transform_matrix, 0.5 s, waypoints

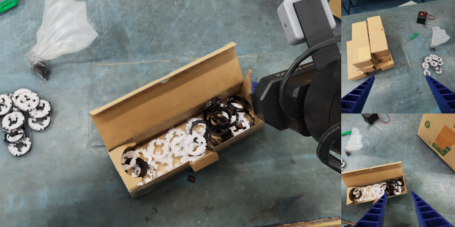R 341 -302 222, 64 16 -75, 22 -97 -2, 50. L 340 324 262, 77 -21 -60, -25 -97 1, 103. Camera 103 -147 727, 38 -4 -92, -13 -99 -1
right matrix: 0.736 0.223 0.639 0.341 0.155 -0.975 0.162 -0.302 0.659 -0.020 -0.752 0.222; gripper: 0.050
left matrix: 0.585 -0.253 0.770 0.340 -0.144 -0.967 -0.209 0.324 0.798 0.011 -0.602 0.262; gripper: 0.103

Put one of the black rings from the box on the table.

right matrix: 0.986 0.133 0.106 0.350 0.129 -0.991 0.039 -0.263 0.110 -0.025 -0.994 0.081; gripper: 0.045
